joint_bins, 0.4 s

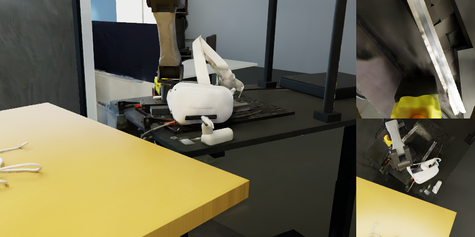R joints 162 62 43 -71 1 83, -147 6 110, 0 2 -100, 98 -19 0, 37. Camera 1223 -171 347, -95 15 -29, 16 99 0

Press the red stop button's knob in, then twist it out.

130 124 133 119 128 150 85
